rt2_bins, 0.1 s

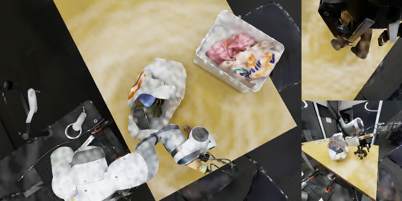R 522 -289 99, -16 -39 -91, 55 -80 25, 64. Camera 447 13 1370, 4 6 -100, 83 -55 0

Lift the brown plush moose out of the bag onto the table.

0 130 132 144 128 128 129 0
